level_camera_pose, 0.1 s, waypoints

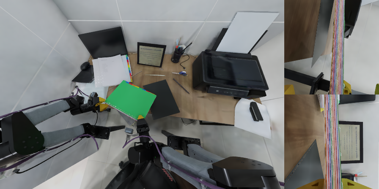R -42 502 30, -24 21 95, 5 -97 22, 9. L -285 516 129, 92 21 32, 13 -96 25, 65. Camera 628, -6 94 34, 100 6 0
R489625258476521595505403522009 L429629282592521532513404525065

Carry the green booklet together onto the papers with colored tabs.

R489625258476520595505403522000 L432628284594516532509403523064
